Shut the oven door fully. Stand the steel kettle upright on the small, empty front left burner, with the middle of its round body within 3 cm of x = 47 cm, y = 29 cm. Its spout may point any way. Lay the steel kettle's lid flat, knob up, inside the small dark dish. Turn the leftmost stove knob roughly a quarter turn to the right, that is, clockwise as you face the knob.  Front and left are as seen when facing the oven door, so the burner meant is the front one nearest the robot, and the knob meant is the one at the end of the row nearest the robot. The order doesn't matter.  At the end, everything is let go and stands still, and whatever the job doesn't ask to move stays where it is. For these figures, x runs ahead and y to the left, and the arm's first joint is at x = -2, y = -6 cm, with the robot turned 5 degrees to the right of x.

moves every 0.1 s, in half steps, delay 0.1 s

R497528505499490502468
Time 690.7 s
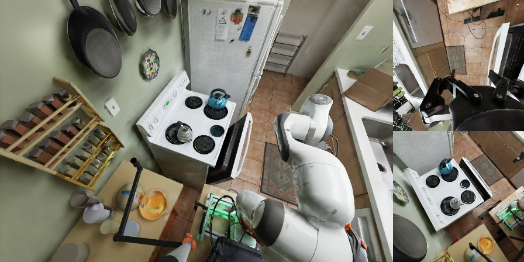C555 R636676351525597501414522546088e559602246

R492556511499480502468
R490582517499470504471
R492594519499466504480
R493596517498464506489
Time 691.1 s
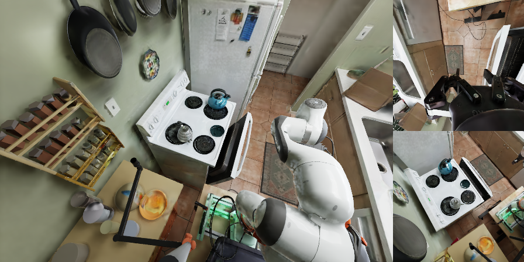C555 R634683352524597502410522538063e561602247

R493596517499464504500
R492594519501464506500
R492594519501462506500
R495566514500472503500
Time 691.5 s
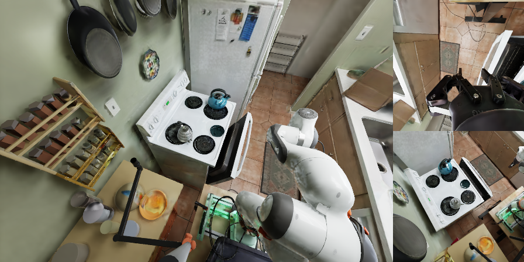C555 R632698355521598505404519522056e565600250

R495566514499472504500
R494570518500470503500
R493584520499466504500
R496566517499474504500
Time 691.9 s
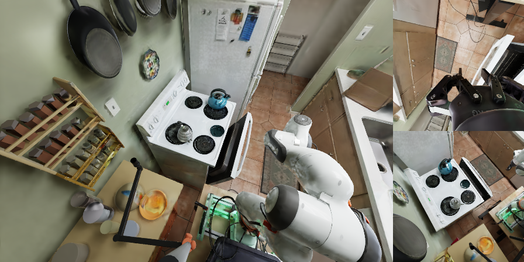C555 R631709357518598507402517508056e569599255

R496570517499472504500
R496572519501470506500
R492584521501466506500
R494566515501476506500
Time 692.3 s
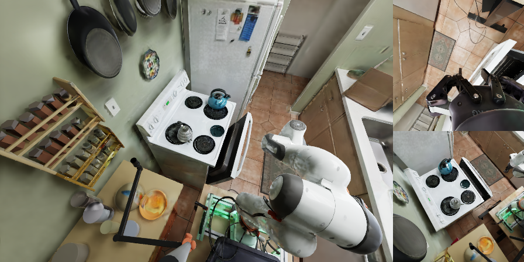C555 R629722359515599509401515492056e574598263

R494570518501474506500
R493574520501472506500
R492586521501466506500
R496566517500474503500
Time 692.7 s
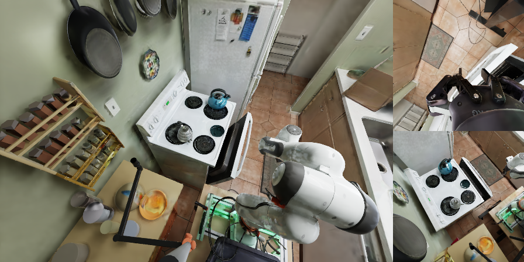C555 R627733361511599510403513479056e578598272

R498572516500474503500
R499576519500472503500
R498586523501468506500
R502566518500476503500
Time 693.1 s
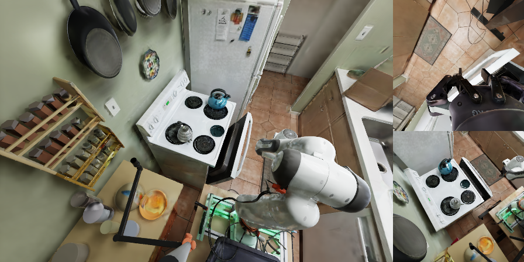C555 R626742363507599511406510468056e581600281

R505570521499474502500
R506574526500470500500
R504584530500466503500
R505568528500474500500
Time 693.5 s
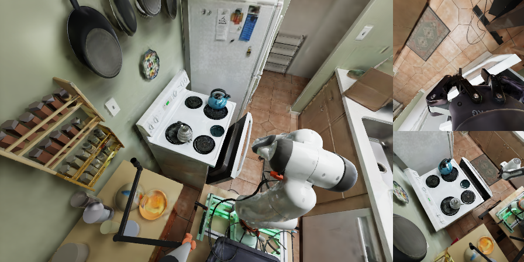C555 R624754364503599511412508454056e583603295

R506574526499474502500
R508580527499470502500
R505588531500468503500
R509568526502476501500
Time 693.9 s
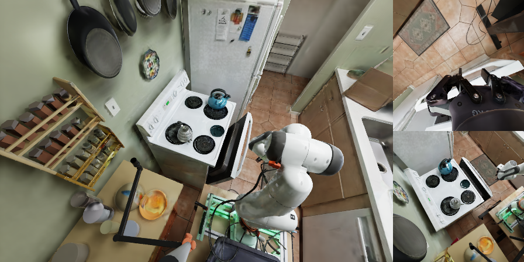C555 R622764366500600510418506443056e586608305

R508574527502476504500
R505578528502472504500
R502588531504468505500
R505570528502476504500
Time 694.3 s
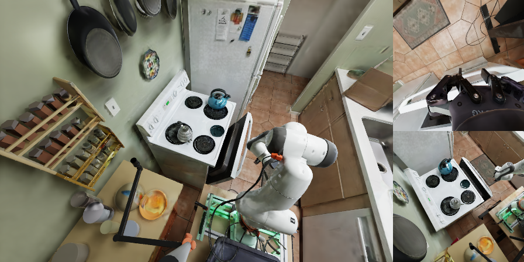C555 R621775368497600509426504433056e592615314

R505576528502476504500
R502580531502472504500
R500588534504468505500
R504570530503476502500
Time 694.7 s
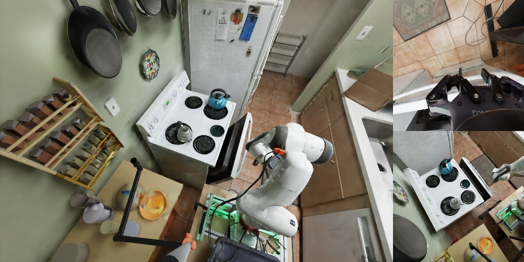C555 R619788370493600507437501422056e600624321

R504576530503474502500
R502580531504470505500
R500590534504466505500
R492592536504464505500
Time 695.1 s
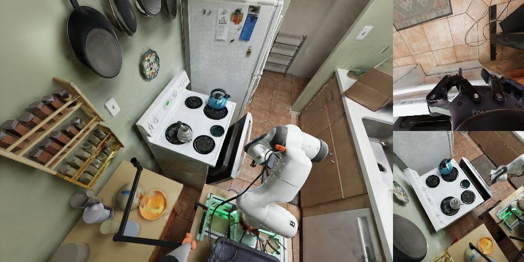C555 R618797372491599506446500416056e604633326

R484590540504464505500
R463568545504474505500
R450546550505484503500
R439516552504490501500
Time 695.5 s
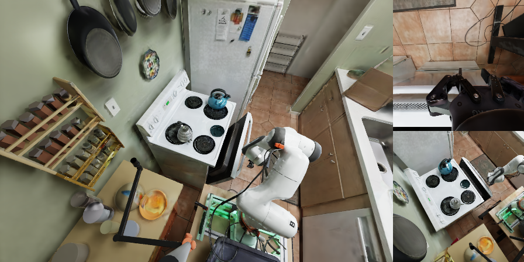C555 R614809375487599504459498409056e608643332

R430490551504494498500
R425470550
R423456546
R436456538
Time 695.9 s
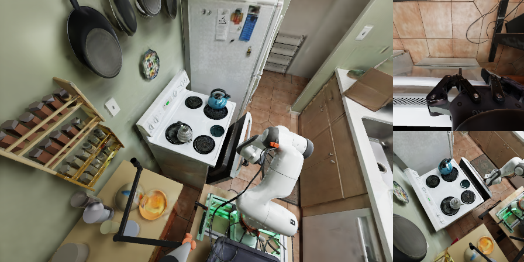C555 R604810381487599504463499407056e603645335

R430450536
R426448531
R442454520
R436452518
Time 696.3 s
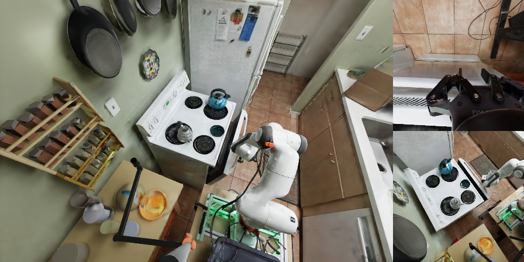C555 R592806388488599506464501407056e594642337

R434450517
R447454512
R450456511
R457460509
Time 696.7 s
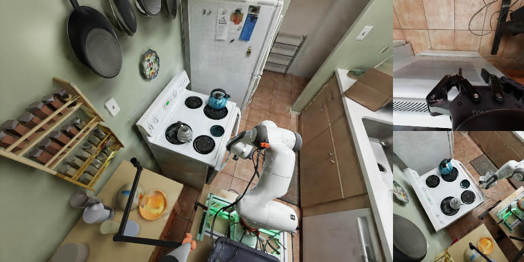C555 R583803392487599506464501407056e588640337

R463464508
R467466506
R477470505
R482472504
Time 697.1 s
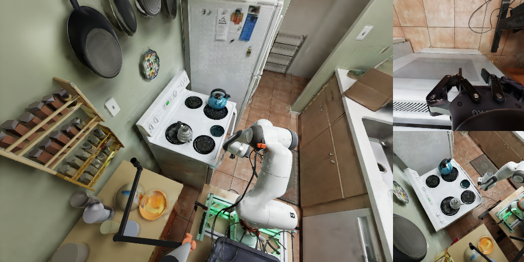C555 R577800394487599506464501407056e584638337

R485474504
R487474505
R487474505
R485474507
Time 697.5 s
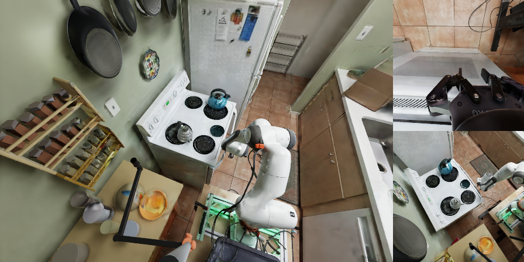C555 R574799394488599506464501407056e581638337

R484474508
R490476507
R494478505
R499480504
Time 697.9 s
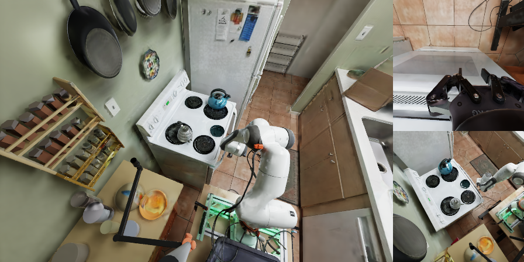C555 R571798395488599506464501407056e580637337

R502482504
R502482504
R502488501
R500494500
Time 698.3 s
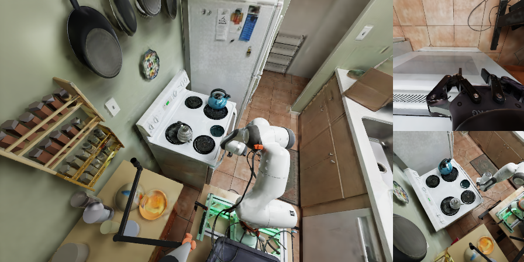C555 R572796396487599505463500407056e579636336

hold
R499502494
R499504494
R501504496
R501502496
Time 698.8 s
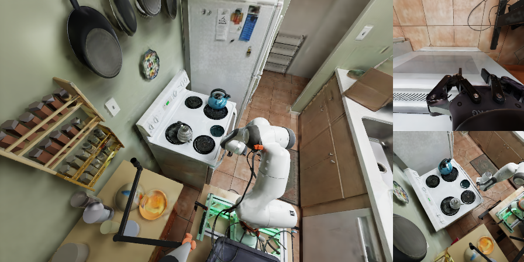C555 R571796396487599505462500407056e579635336

hold
hold
hold
hold
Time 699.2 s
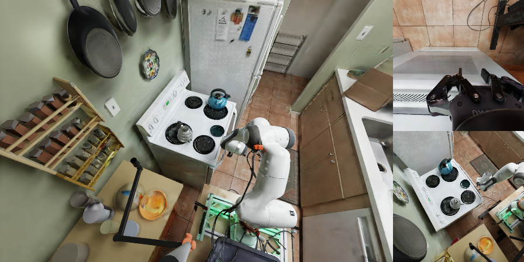C555 R571796395487599504462499407056e579634335

hold
R502478501
R504454501500504500500
R508414499500508500500
R509378494498512499500
R508350489497512498500
R507334483497514498500
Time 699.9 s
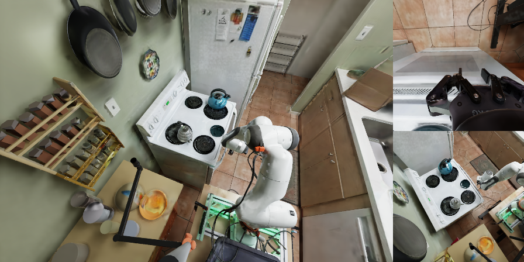C555 R573786397488599506458500409056e578628330

R505330479495514497500
R506330475495514497500
R502334477495514497500
R494338481496514495500
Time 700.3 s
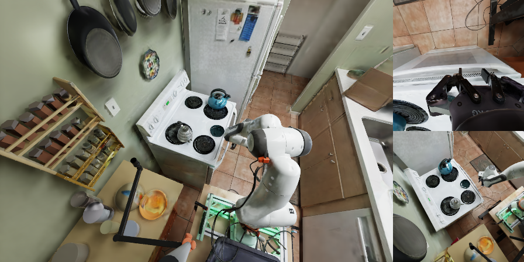C555 R574759397489599506450499413056e574613313

R474346489496516495500
R456352496495518494500
R431372507495520494500
R413388519496520492500
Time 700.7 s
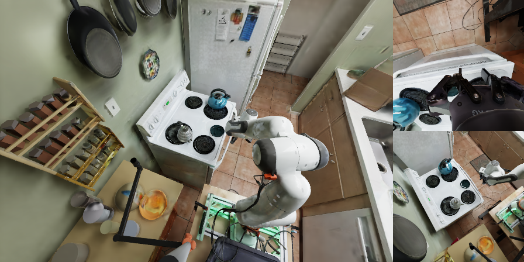C555 R567737396491599505442498419056e572604299

R409420528496518492500
R410446534496514495500
R417466537496512495500
R448482532496508495500
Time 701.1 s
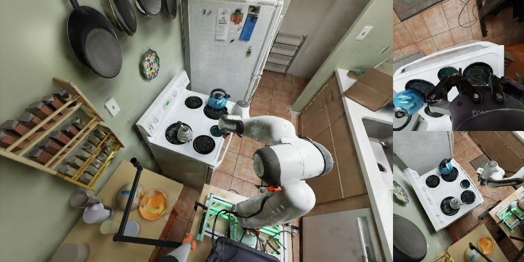C555 R554727399492600505435498424056e570602293

R447494536497508493500
R439502540495508494500
R423506546495508494500
R438508542496506495500
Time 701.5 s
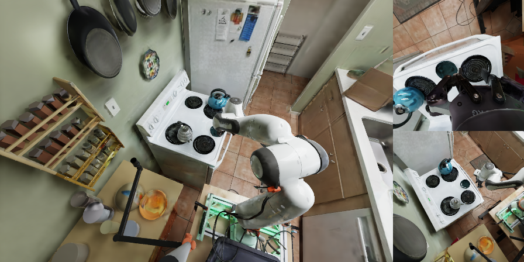C555 R542724401493600504431498428056e568603295

R434508544496506495500
R432508545496506495500
R421508549497508493500
R438508542497506493500
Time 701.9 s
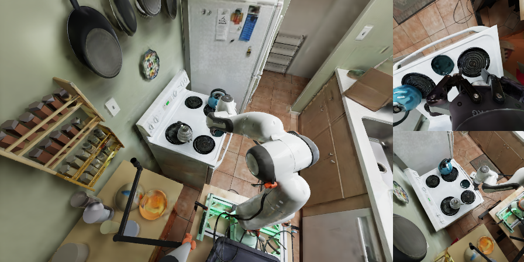C555 R533724404494600504429498430056e565605299

R434510544497506493500
R430510546496506495500
R420508551496508495500
R437510544496506495500
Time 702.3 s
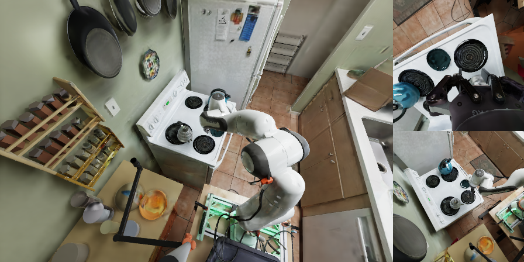C555 R521723408495600503425498433056e562607304

R433512546496506495500
R428512547497508493500
R417510551497508493500
R434510544497506493500
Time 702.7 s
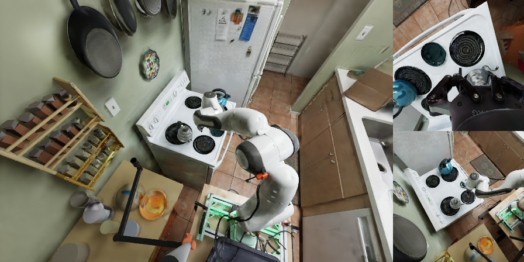C555 R512723411496600502423498436056e559610309

R432512545496506495500
R429512548496508495500
R417512551497508493500
R434514544499506494500
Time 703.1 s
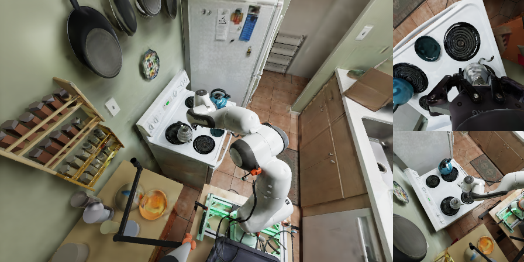C555 R501723414496600501421498439056e554615313

R430516546499506494500
R429516548499508494500
R425512550499508494500
R439512545498506496500
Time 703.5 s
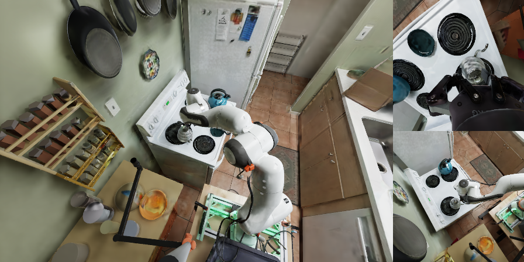C555 R490723418497600501419498442056e550620318

R446514542498506496500
R455516539499506494500
R461514538499504494500
R463514535499504494500
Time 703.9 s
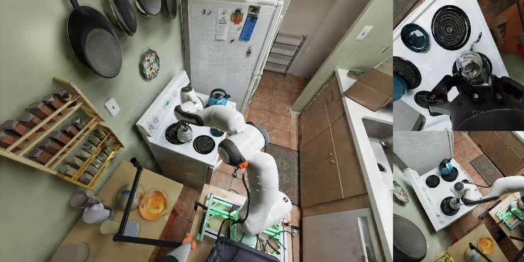C555 R481723421498600501417498445056e545626322

R468514531
R478514528
R483514527
R484514526
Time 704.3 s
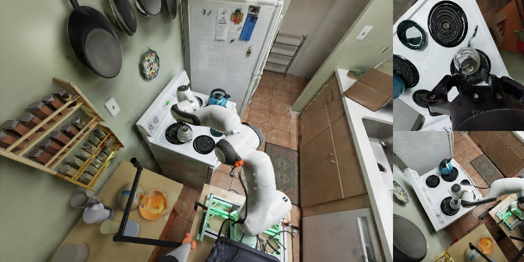C555 R477723423498600500416498446056e542629324

R484512526501502496500
R483514524
R485514521499504494500
R492514519
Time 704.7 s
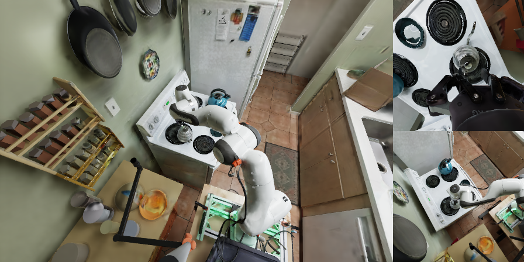C555 R474723424498600500416498446056e541631325

R496514519
R502514518
R503514517
R504514515
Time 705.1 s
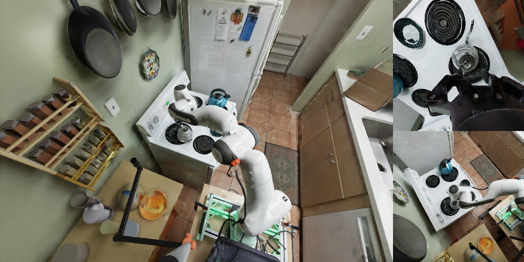C555 R473724424499600500415499447056e540634327

R502512514
R497508510
R498502506
hold
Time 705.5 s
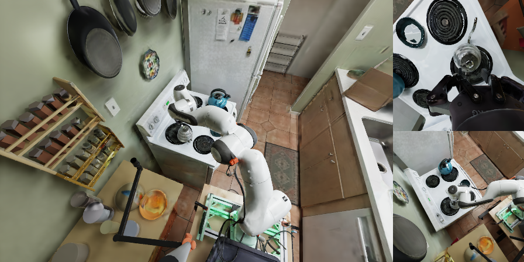C555 R474725426501600500415500447056e539636328

hold
R501496498
hold
hold
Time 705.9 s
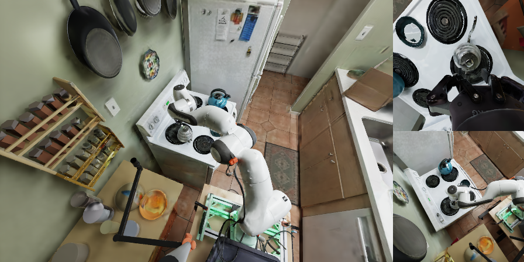C555 R473725427500600500415500447056e539636328

R502500497
R502500497
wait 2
R502500497
R502516497
R502532494
R502548494
R500556497
R496548502
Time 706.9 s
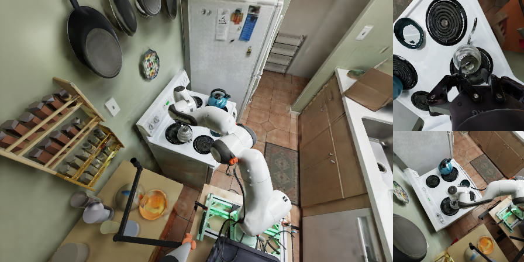C555 R474729425501600498415500447056e539637328

R495544504
R495536504505498503500
R494532505
R497528505
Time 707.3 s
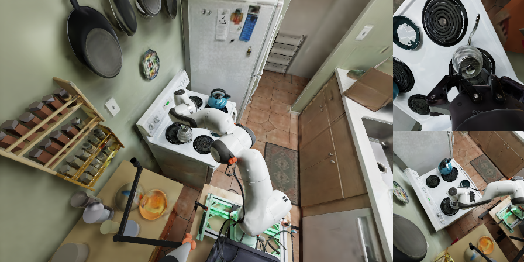C555 R474735424501600498415500447056e539638329

R497522505
R497522505
R495522507
R495524507
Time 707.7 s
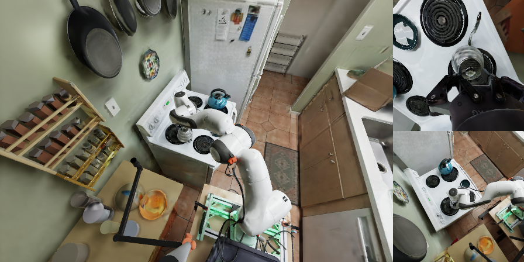C555 R474738424501600499416500447056e539638329

R495522507
R497518508
R497512508
R497508508
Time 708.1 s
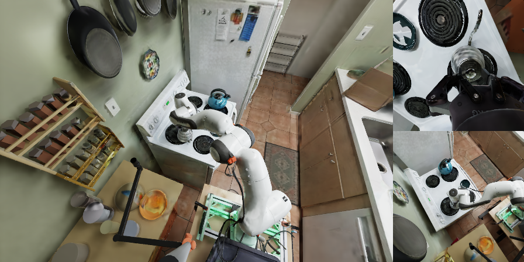C555 R474740424501600499416500446056e539639330

R497506508
R497506505
R498504503
hold
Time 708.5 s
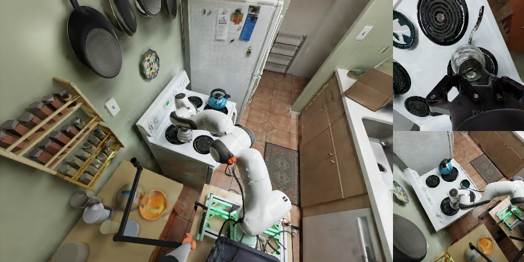C555 R473741425500600500416500446056e539639330

hold
hold
hold
R500500500500500500460
